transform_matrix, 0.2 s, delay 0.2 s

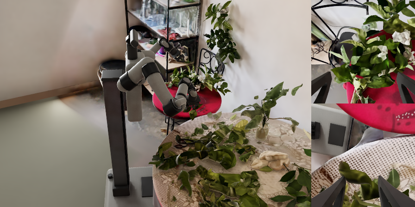R 388 -1 134, -6 23 -97, 98 21 -1, 44. L 396 499 254, 62 31 -72, 35 -93 -10, 89. Base. Camera 42 -1567 1256, 6 82 -56, 100 -8 0
right matrix: -0.204 0.977 -0.057 0.388 0.951 0.211 0.225 -0.001 0.232 -0.008 -0.973 0.134; gripper: 0.044
left matrix: 0.701 0.350 0.621 0.396 0.193 -0.932 0.307 0.499 0.686 -0.095 -0.721 0.254; gripper: 0.089
base: 0.000 0.000 0.000

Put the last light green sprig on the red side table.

right matrix: -0.164 0.986 -0.043 0.379 0.966 0.169 0.194 0.057 0.198 -0.010 -0.980 0.130; gripper: 0.042
left matrix: 0.701 0.350 0.621 0.396 0.194 -0.932 0.307 0.499 0.686 -0.095 -0.721 0.254
